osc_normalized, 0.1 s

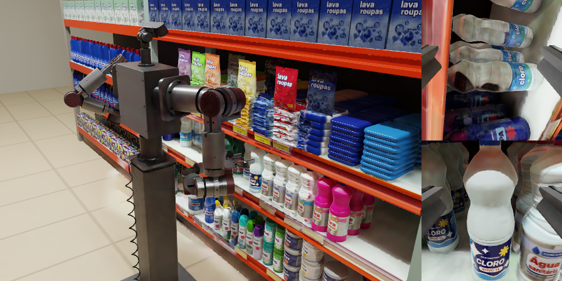R 347 -214 202, 99 5 -9, 5 -100 -1, 78. L 317 440 235, 93 -1 -38, -37 -20 -91, 82. Camera -766 -1443 892, 55 76 -34, 81 -59 0

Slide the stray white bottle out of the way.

[0.000, 0.000, 0.000, 0.000, 0.000, 0.000, -0.91, 0.015, -0.080, -0.065, -0.138, 0.004, 0.051, -0.98]
